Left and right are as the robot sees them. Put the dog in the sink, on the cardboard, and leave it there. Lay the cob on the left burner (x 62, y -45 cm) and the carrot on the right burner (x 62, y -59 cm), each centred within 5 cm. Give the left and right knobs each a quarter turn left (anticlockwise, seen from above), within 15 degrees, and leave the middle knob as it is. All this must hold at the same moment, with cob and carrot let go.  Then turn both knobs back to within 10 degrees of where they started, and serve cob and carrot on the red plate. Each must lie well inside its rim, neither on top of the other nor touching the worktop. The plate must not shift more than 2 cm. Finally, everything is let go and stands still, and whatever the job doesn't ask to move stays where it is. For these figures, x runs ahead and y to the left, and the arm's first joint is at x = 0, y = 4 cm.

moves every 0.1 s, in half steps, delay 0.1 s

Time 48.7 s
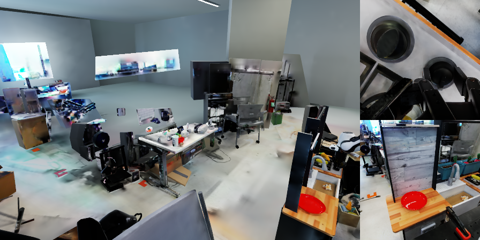C519 R846742616499600498492498400037e865608522

R497500501502494496490
hold
hold
hold
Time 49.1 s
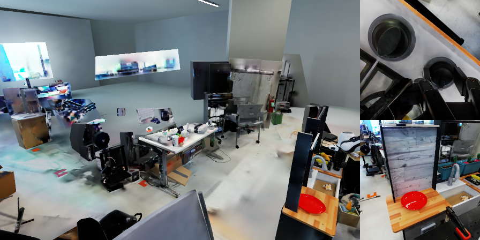C519 R846742616500600498495498400037e865608522

hold
hold
R497500501502500501514
R497500501502500501513
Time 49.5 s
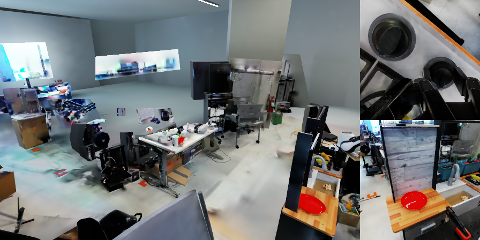C519 R846742616500600499496499400037e865608522

R497500501502500501513
R497500501502500501507
hold
hold
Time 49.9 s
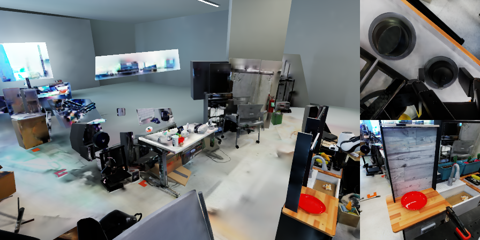C519 R846742616500600499496499400050e865608522

hold
hold
R502500496
R502500496
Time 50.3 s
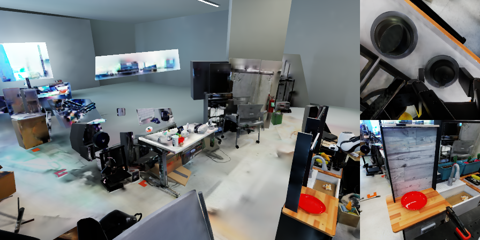C519 R845742616500600500496500400050e865607522

R502502494
R504472495
R503442497
R514422508501520503500
R525412517503540508500
R537428520507568514500
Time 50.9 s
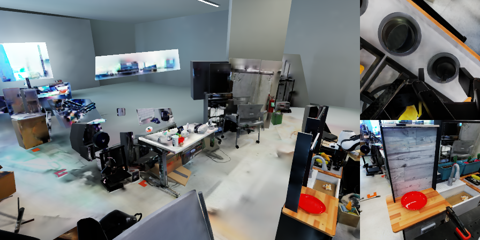C519 R846737618499600501493501400050e865604522

R543452521508584517500
R544474519509594519500
R540486519511598520500
R534490523511600520500
